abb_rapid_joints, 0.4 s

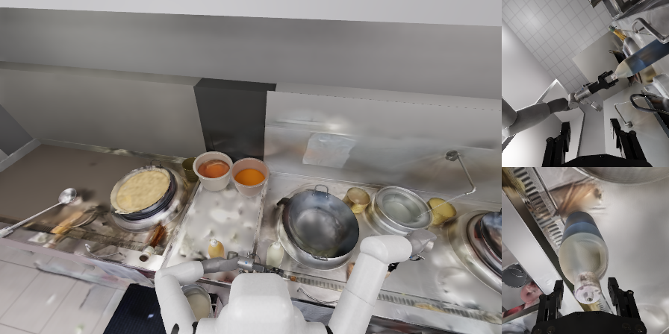R joints 119 30 126 -63 109 -35 55, 331 -647 266, 3 -1 -100, 85 -53 3, 57. L joints -54 36 97 -88 79 -13 51, 272 -105 264, -25 -96 9, 51 -21 -83, 51. Camera -52 33 1324, 70 2 -71, 3 -100 0
T_ROB_R: MoveAbsJ [118.6,30.1,126.0,-62.6,108.5,-34.8,55.4], vmax, fine, tool0;
T_ROB_R: g_MoveTo 57.0;
T_ROB_L: MoveAbsJ [-53.7,35.8,96.9,-87.7,79.1,-13.3,50.9], vmax, fine, tool0;
T_ROB_L: g_MoveTo 51.1;

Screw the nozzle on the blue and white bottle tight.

T_ROB_R: MoveAbsJ [121.2,29.4,124.6,-62.7,108.5,-34.9,57.6], vmax, fine, tool0;
T_ROB_R: g_MoveTo 58.0;
T_ROB_L: g_MoveTo 51.9;
